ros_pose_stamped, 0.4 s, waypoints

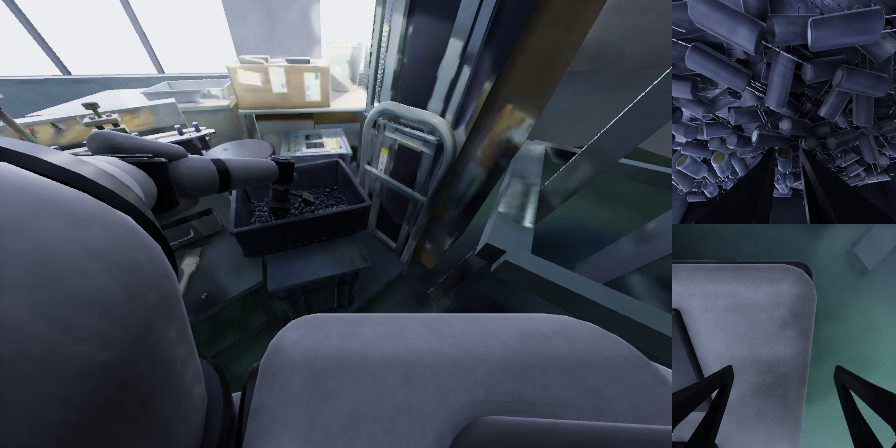R 153 -199 -261, 0 1 -100, 0 -100 -1, 89. L 547 257 38, -5 22 -97, -98 -19 1, 21. Base. Camera 63 60 505, 70 -1 -72, 0 -100 1
right_pose: {position: {x: 0.1533, y: -0.1995, z: -0.2607}, orientation: {x: -1.000, y: -0.001, z: -0.002, w: 0.003}}
right_gripper: {position: 0.0889}
left_pose: {position: {x: 0.5470, y: 0.2573, z: 0.0379}, orientation: {x: -0.765, y: 0.634, z: 0.090, w: 0.068}}
left_gripper: {position: 0.0213}
base: {forward: 0.0000, left: 0.0000, turn_left: 0.000}

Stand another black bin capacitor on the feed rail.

right_pose: {position: {x: 0.1532, y: -0.1992, z: -0.2606}, orientation: {x: -1.000, y: -0.001, z: -0.002, w: 0.003}}
left_pose: {position: {x: 0.5489, y: 0.2591, z: 0.0341}, orientation: {x: -0.768, y: 0.630, z: 0.087, w: 0.070}}
left_gripper: {position: 0.0000}
